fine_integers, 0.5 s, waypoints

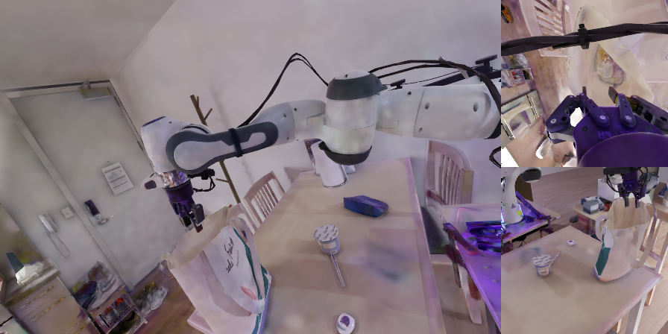R 805 169 363, 24 -4 -97, -95 17 -25, 56. Camera 258 523 617, 56 -80 -23, -81 -46 -37
80541,16876,36277,-19108,22709,-2859,5601

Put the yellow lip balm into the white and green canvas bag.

78211,16454,41342,-19452,22661,-2630,8016
